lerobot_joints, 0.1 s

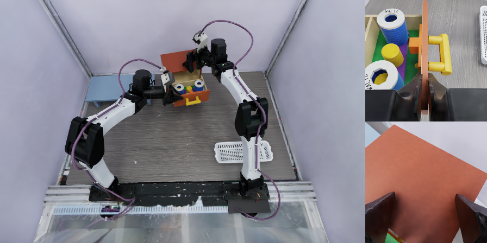R joints 15 125 116 -8 -30 -9, 583 -60 265, 66 71 -25, 73 -68 0, 76. L joints -25 100 73 8 51 15, 379 -13 234, 21 -96 -21, -98 -21 0, 8. Camera -164 -24 929, 51 0 -86, -1 -100 -1
{"right_j1.pos": 14.7, "right_j2.pos": 124.7, "right_j3.pos": 116.0, "right_j4.pos": -7.9, "right_j5.pos": -30.3, "right_j6.pos": -9.1, "right_grip.pos": 84, "left_j1.pos": -25.3, "left_j2.pos": 99.8, "left_j3.pos": 72.9, "left_j4.pos": 7.7, "left_j5.pos": 50.9, "left_j6.pos": 15.0, "left_grip.pos": 9}

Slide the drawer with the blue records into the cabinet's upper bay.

{"right_j1.pos": 14.8, "right_j2.pos": 125.1, "right_j3.pos": 116.0, "right_j4.pos": -9.7, "right_j5.pos": -30.4, "right_j6.pos": -9.7, "right_grip.pos": 84, "left_j1.pos": -24.0, "left_j2.pos": 100.2, "left_j3.pos": 73.6, "left_j4.pos": 7.1, "left_j5.pos": 52.0, "left_j6.pos": 15.6, "left_grip.pos": 0}
